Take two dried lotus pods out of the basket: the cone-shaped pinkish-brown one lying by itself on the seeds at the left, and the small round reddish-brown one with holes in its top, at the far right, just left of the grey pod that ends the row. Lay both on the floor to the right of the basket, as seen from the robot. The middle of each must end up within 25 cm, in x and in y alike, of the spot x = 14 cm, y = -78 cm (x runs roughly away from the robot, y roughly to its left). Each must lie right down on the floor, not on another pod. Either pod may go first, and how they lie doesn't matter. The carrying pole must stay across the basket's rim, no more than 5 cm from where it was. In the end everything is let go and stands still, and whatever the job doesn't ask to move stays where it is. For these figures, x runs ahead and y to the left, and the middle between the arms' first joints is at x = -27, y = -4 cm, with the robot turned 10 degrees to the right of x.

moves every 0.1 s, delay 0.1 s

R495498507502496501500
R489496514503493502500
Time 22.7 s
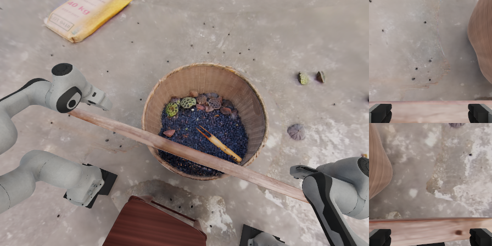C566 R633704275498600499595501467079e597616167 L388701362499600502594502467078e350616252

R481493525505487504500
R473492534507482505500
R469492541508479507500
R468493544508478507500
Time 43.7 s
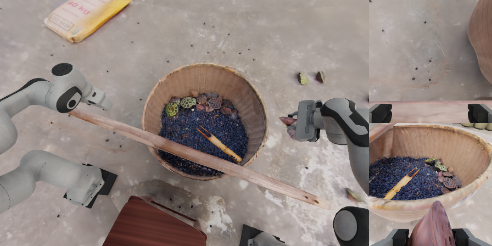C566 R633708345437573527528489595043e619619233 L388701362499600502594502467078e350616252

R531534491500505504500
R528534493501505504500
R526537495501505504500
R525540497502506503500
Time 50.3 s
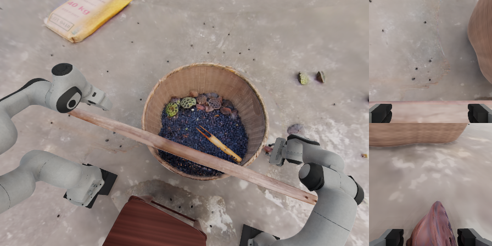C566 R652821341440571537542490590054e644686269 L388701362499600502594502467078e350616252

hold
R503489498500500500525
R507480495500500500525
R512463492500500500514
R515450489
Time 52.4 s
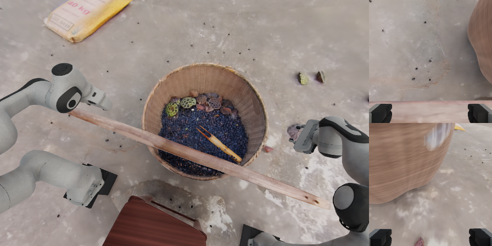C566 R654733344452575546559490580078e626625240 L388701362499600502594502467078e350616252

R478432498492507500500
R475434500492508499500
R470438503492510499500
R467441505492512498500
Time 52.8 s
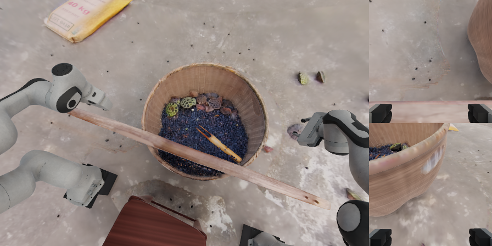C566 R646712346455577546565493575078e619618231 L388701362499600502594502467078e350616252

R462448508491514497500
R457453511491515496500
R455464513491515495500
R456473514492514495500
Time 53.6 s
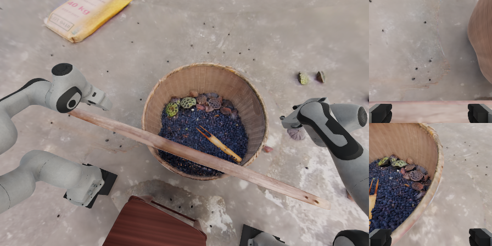C566 R620694354470584546581497558078e610614222 L388701362499600502594502467078e350616252

R461495518495513496500
R460497520495513496500
R462499521495513496500
R461503524495513497500
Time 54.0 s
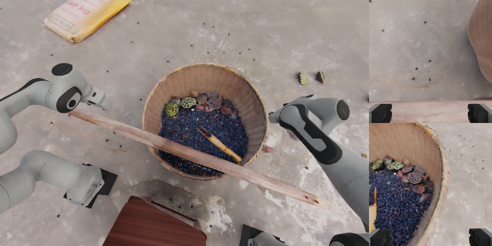C566 R607692357478587545587497549078e607614223 L388701362499600502594502467078e350616252

R462508528495513497500
R463511530496513497500
R464517532496513496500
R464521533496514496500
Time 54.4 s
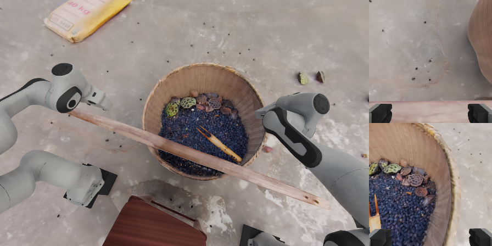C566 R596694360484589543591497541078e605615227 L388701362499600502594502467078e350616252

R466522532496513497500
R469527533496513497500
R472531533496513496500
R475532533497513496500
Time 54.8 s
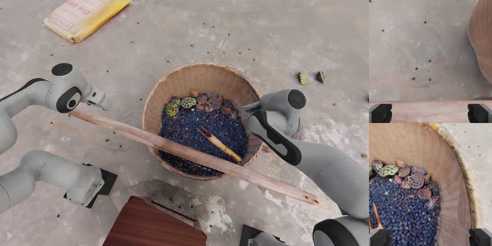C566 R585700365490591540595497531078e602619234 L388701362499600502594502467078e350616252

R477537532497512496500
R479540532497512496500
R482541531498511496500
R485544530498510496500
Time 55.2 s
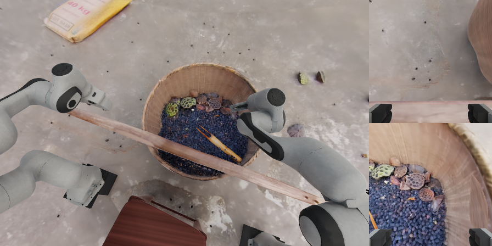C566 R576712370496593537598496521078e598624243 L388701362499600502594502467078e350616252

R487546530498510496500
R489545529499509496500
R491547528499509496500
R492549527500508496500
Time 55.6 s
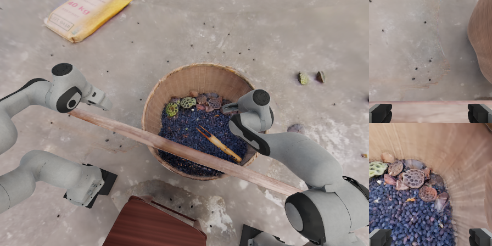C566 R573723373499594534599496515078e595630250 L388701362499600502594502467078e350616252

R494548526500508496500
R495550525500508496500
R497552525500507496500
R498550524501507497500
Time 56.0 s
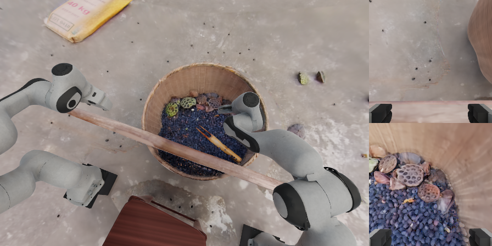C566 R570736376502595531599494509078e591638257 L388701362499600502594502467078e350616252

R499551524501506497500
R501548523501506497500
R501543522501505497500
R501530519502504497500
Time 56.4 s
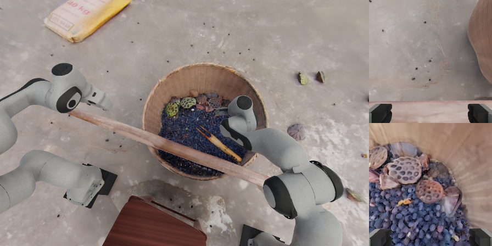C566 R570749378504595530600494505078e589645262 L388701362499600502594502467078e350616252

R501526518502503497500
R502522516502503497500
R502521515502503497500
R502521515502503497500
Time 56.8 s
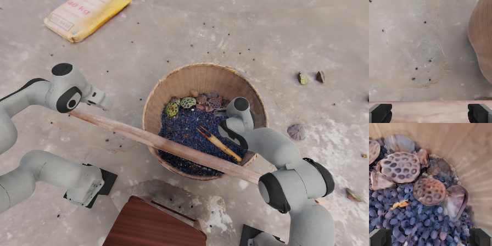C566 R570755380505595529600493504078e587650265 L388701362499600502594502467078e350616252

R502517514502503497500
R502516513502503497500
R502516513502503497500
R502516513502503498500
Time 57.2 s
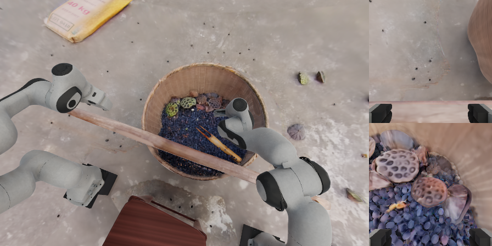C566 R570758380506595529600493503078e587652267 L388701362499600502594502467078e350616252

R502516512502503498500
R503515512502503498500
R503514512502503498500
R503511512502502498500
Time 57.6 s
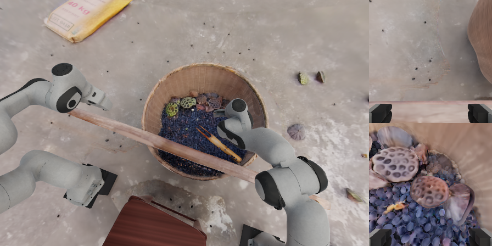C566 R569760381506596529600493502078e587654267 L388701362499600502594502467078e350616252

R503509511502502498500
R502508511502502498500
R503508510502502498500
R503508510502502498500
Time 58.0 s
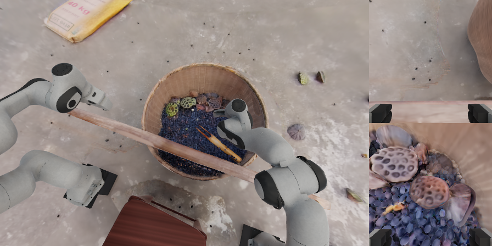C566 R570761381506595529600493502078e586655268 L388701362499600502594502467078e350616252

R502508509502502498500
R502506507
R501503505
R501500502
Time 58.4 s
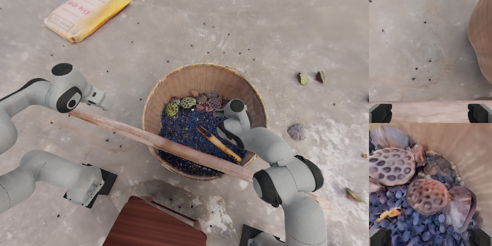C566 R570763383509595531600491500078e586658269 L388701362499600502594502467078e350616252

R500498500
R500497499
R500498498
R501498498
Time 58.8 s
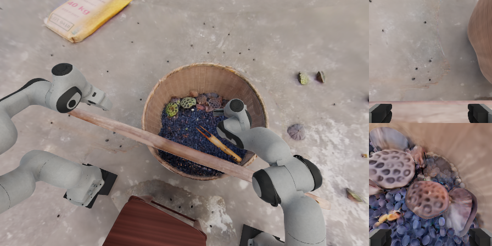C566 R570763384509595531600491500078e586658269 L388701362499600502594502467078e350616252

R501499498
R501499498
R501499498
R501499498
R501499498
R501499498
R500499498
R500499497
R500499497
R500499497
R500499497
R500499498
R500499498
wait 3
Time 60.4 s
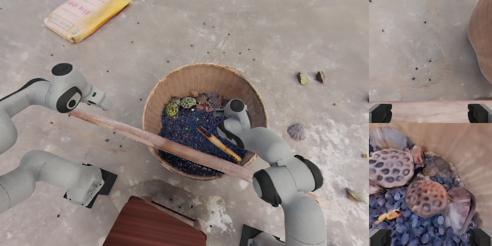C566 R570763383509595531600491500078e586658269 L388701362499600502594502467078e350616252

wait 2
R499507502
R498514504
R498523507
R498532511
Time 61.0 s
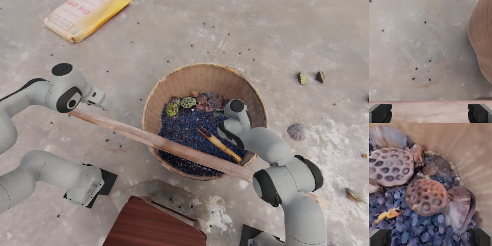C566 R570764383509595530600491500078e586659269 L388701362499600502594502467078e350616252

R498535518500500499500
R497534526
R497527531
R498520532
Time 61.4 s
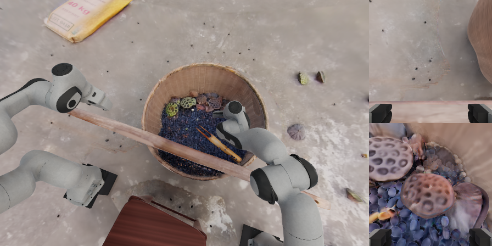C566 R570772385510595530599490501078e586665272 L388701362499600502594502467078e350616252

R498515530
R498511527
R497509523
R497509519
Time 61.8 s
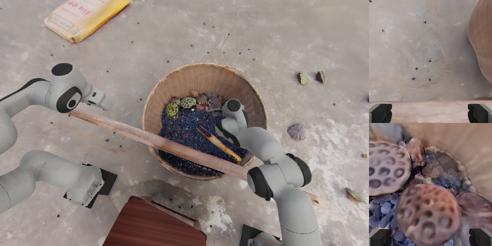C566 R570773390510595530599489500078e586670274 L388701362499600502594502467078e350616252

R497509515
R498509513
R498508511
R498508510
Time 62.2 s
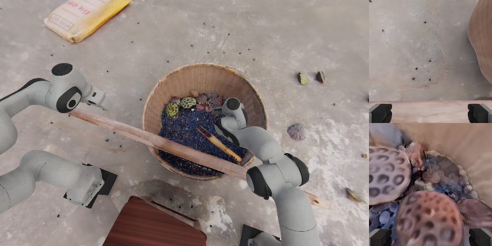C566 R570773392510595531599489500078e586673274 L388701362499600502594502467078e350616252

R498507509
R498507508
R498505508
R498501509
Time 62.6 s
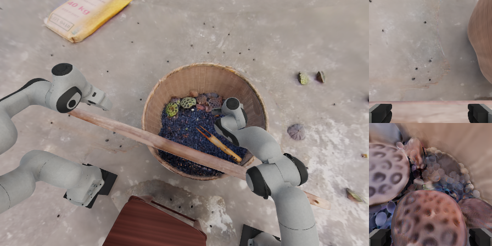C566 R570776392511595529599489500078e586675275 L388701362499600502594502467078e350616252

R497498508501499501495
R498498507501500501495
R498498505501500501494
R499498503501500501494
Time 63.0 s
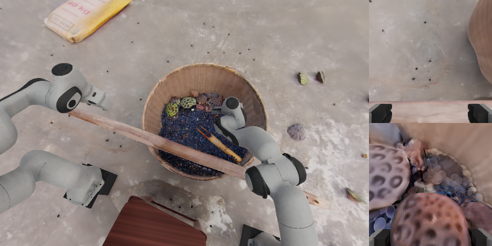C566 R570776394510595530599489500071e586677275 L388701362499600502594502467078e350616252

R499498501501500501495
R499498500501500500494
R499498500501500500494
R499498500501500500495
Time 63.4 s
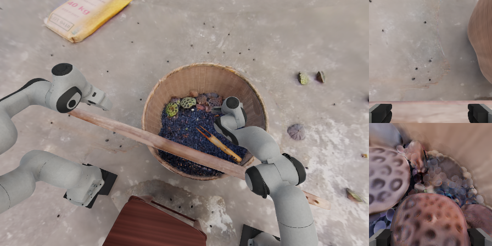C566 R570776394510595530599490500068e587677275 L388701362499600502594502467078e350616252

R499498500501500500507
R499492499
R498487498
R498476497
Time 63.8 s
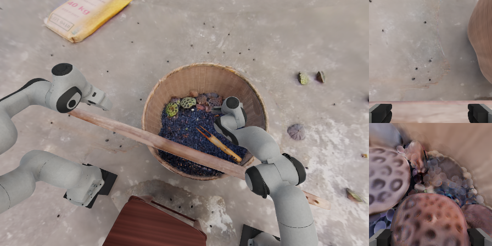C566 R570775394510595530599490500068e587677275 L388701362499600502594502467078e350616252

R498466494
R498456491
R499450487
R501455483
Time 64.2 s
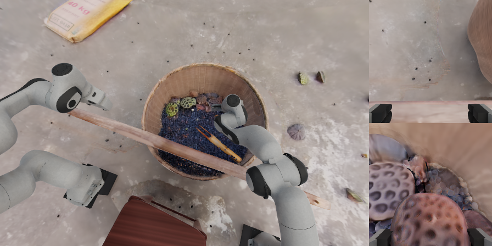C566 R568765397509594534600491500068e586672274 L388701362499600502594502467078e350616252

R502461480496500499500
R503473480496500499500
R503482481496500499500
R503490482496501499500
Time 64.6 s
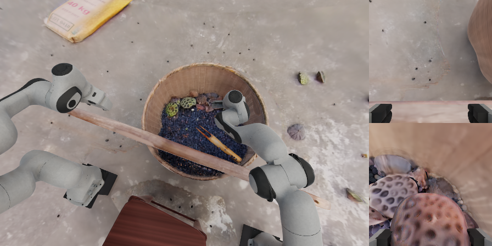C566 R568757396508594534600491500068e587666273 L388701362499600502594502467078e350616252

R503494483496501499500
R502495484496501499500
R502495486497501499500
R502494486497501499500
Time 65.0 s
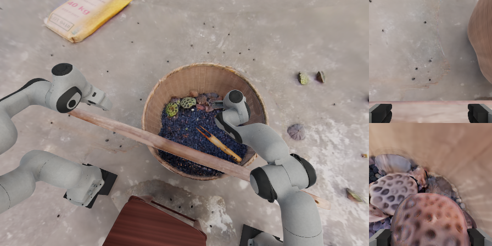C566 R568757395509594533600491500068e587664272 L388701362499600502594502467078e350616252

R502494487497501499500
R502495487497501499500
R502497490
R502500493
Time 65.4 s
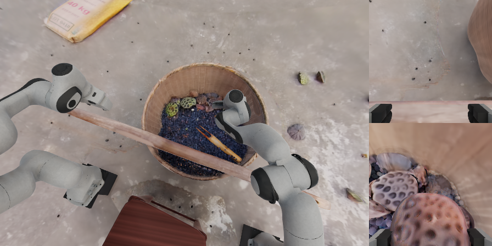C566 R568755392509595531600490500068e587662271 L388701362499600502594502467078e350616252

R502503496
R502504499
R501503501
R500501503
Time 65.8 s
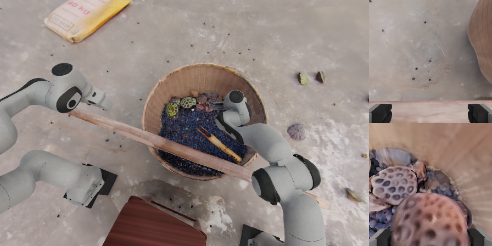C566 R569756391509595529600490500068e587660270 L388701362499600502594502467078e350616252

R500500504
R500500504
R499500504
R499500504
R499500504
R499500504
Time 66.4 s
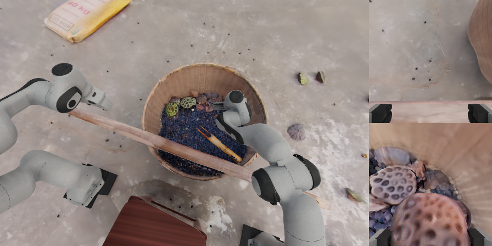C566 R569756391510595529599490500068e587660270 L388701362499600502594502467078e350616252

R499500504
R500501503
R500502502
R500503502
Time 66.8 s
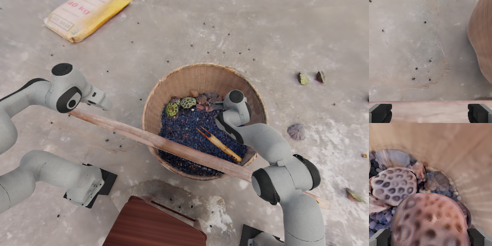C566 R569755391510595530600490499068e586661270 L388701362499600502594502467078e350616252

R500503502
R500503502
R500502502
hold
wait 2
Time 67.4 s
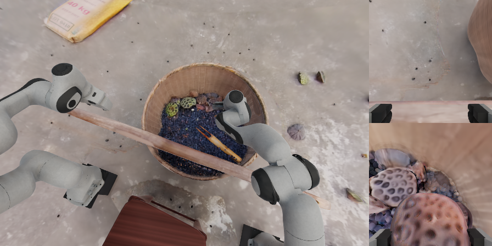C566 R569756392510595530600490499068e586661271 L388701362499600502594502467078e350616252

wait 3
R501489497
R502479494
R503462490
R504447484
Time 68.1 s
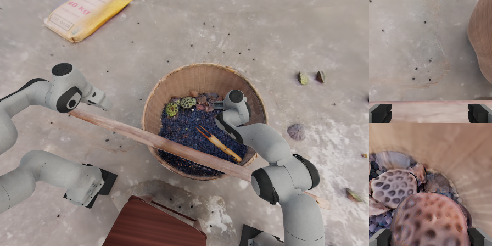C566 R568751393509594532600491499068e587658269 L388701362499600502594502467078e350616252

R509434476498501499500
R513428468497502499500
R519427461496502499500
R524429456495502499500
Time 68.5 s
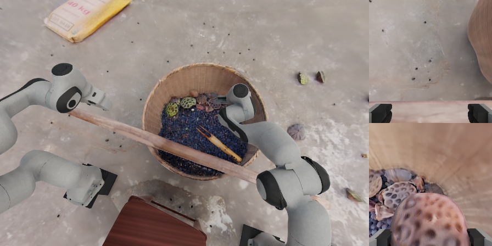C566 R570734392509593535600491497068e588649265 L388701362499600502594502467078e350616252

R531435451495502499500
R536440449495501499500
R542446447495501499500
R547451446494500499500
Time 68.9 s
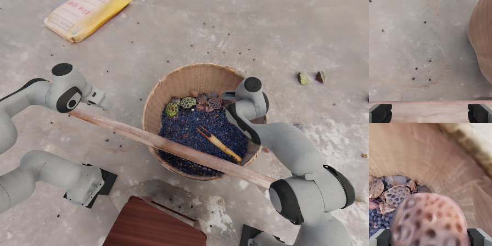C566 R579715385511593534599491493068e592636255 L388701362499600502594502467078e350616252

R547460448494499499500
R545468450495498499500
R540476453495498499500
R539482454495497499500
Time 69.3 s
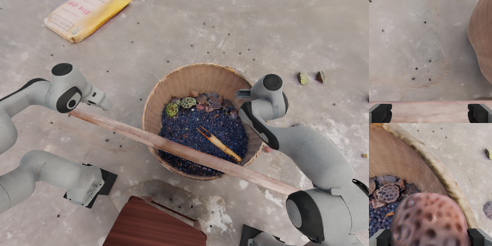C566 R595703376512594533599490490068e598626246 L388701362499600502594502467078e350616252

R539484456495497500500
R538486457496497500500
R540487458496497500500
R540489458496497500500
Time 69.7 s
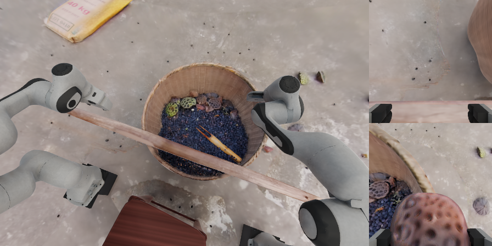C566 R607699370514594532599489488068e602621239 L388701362499600502594502467078e350616252

R538490459496497501500
R539493459497497501500
R539495460497497502500
R537496461497497502500
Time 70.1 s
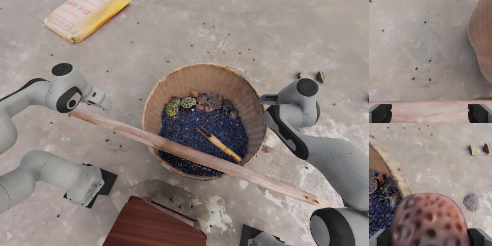C566 R619696364515594531598488487068e605619234 L388701362499600502594502467078e350616252

R537498462498497502500
R536499463498497503500
R535500464499497503500
R535502465499497503500
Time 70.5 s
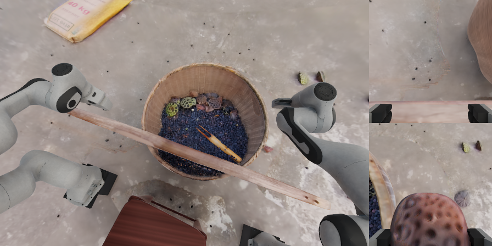C566 R633695358516594529598487486068e608617230 L388701362499600502594502467078e350616252

R536504465499497503500
R534506466499497503500
R534508467500497503500
R534510467500497503500
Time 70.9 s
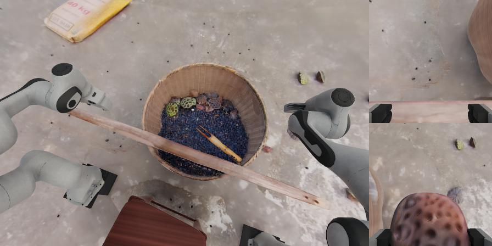C566 R648697352517594529598487485068e611616227 L388701362499600502594502467078e350616252

R532512468500497503500
R532515468500497503500
R531518469500497503500
R529519470500497503500
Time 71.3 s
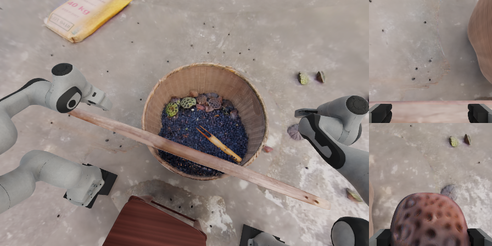C566 R661700346517594529598487483068e614615226 L388701362499600502594502467078e350616252

R528523471500497503500
R528527473500497503500
R526530476500497503500
R525536478500497502500
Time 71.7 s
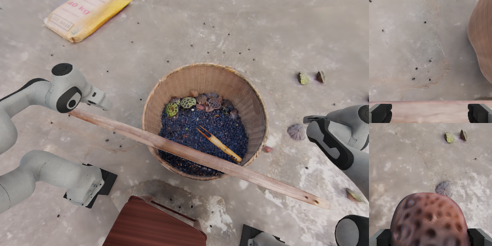C566 R672706340517594529598488483068e616616227 L388701362499600502594502467078e350616252

R524540480500497502500
R522541482500497502500
R520544483499498502500
R518545484
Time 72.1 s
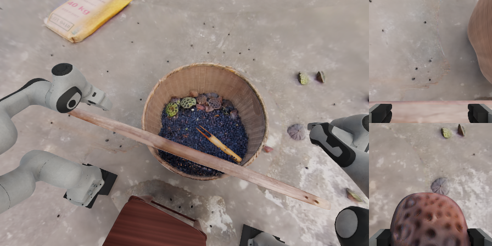C566 R680716336516594528598488482068e618618231 L388701362499600502594502467078e350616252

R515545485500498502500
R511548487500497502500
R509550488500497502500
R507549489500497502500
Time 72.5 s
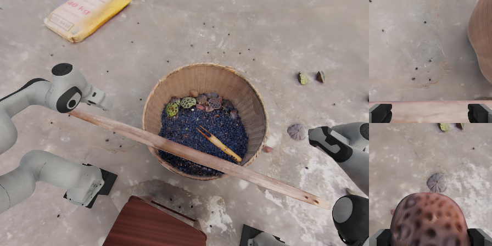C566 R686730333516595528598489481068e622623238 L388701362499600502594502467078e350616252

R505550490
R504551491
R503550492
R501551494
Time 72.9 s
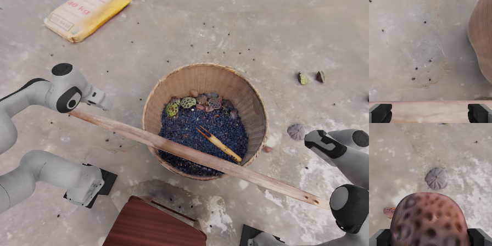C566 R689744331516595527598489481068e627628245 L388701362499600502594502467078e350616252

R501551496501498501500
R500549498
R500550499
R499551500
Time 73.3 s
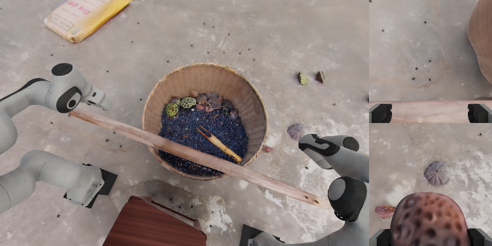C566 R690757330516595528598489481068e631634250 L388701362499600502594502467078e350616252

R499550500
R498551501
R498551501
R498550502
